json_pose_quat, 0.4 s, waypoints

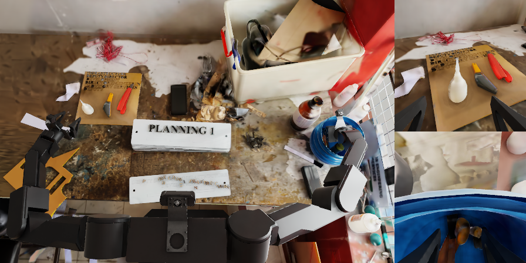R 472 -664 52, 52 0 -86, 11 -99 6, 45. L 489 496 123, 90 -35 -25, -36 -93 0, 75. Camera -7 -44 1234, 37 -1 -93, 1 -100 1
{"right": {"position": [0.472, -0.664, 0.052], "rotation": [0.016, 0.961, 0.062, 0.268], "gripper": 0.045}, "left": {"position": [0.489, 0.496, 0.123], "rotation": [0.111, 0.777, -0.144, 0.602], "gripper": 0.075}}

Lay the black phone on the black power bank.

{"right": {"position": [0.412, -0.649, 0.170], "rotation": [0.012, 0.962, 0.070, 0.264], "gripper": 0.046}, "left": {"rotation": [0.112, 0.777, -0.144, 0.603]}}
